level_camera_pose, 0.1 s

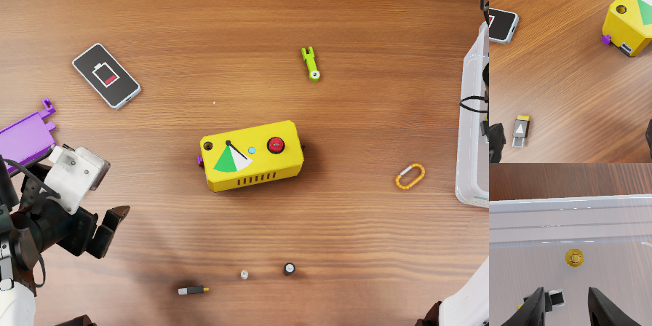R 454 827 328, 48 87 -10, -22 1 -98, 28. L -202 754 200, 34 76 55, 85 0 -53, 93. Camera 906, 1 95 31, 100 -1 0
R614707332548587490478501402028 L450688300534576555585500447093

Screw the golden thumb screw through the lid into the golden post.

R614708330549586488478499402027 L449688300534576555585501448093
